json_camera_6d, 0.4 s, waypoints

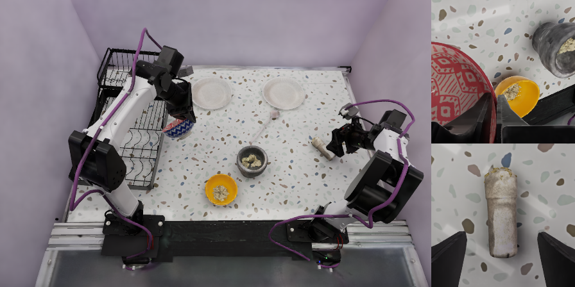R 426 -7 973, -42 -20 88, 82 -49 28, 63. L -75 -82 877, 42 23 88, 91 -12 -40, 6. Camera 942, 1 -49 -87
{"right": {"position": [0.426, -0.007, 0.973], "rotation": [-0.377, -0.849, -0.371, 0.824, -0.490, 0.284], "gripper": 0.063}, "left": {"position": [-0.075, -0.082, 0.877], "rotation": [-0.008, -0.965, 0.261, 0.909, -0.115, -0.401], "gripper": 0.006}}

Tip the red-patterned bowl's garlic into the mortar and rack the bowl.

{"right": {"position": [0.426, -0.007, 0.973], "rotation": [-0.377, -0.848, -0.371, 0.824, -0.491, 0.284], "gripper": 0.062}, "left": {"position": [-0.143, -0.102, 0.905], "rotation": [0.106, -0.994, 0.019, 0.961, 0.097, -0.259], "gripper": 0.000}}
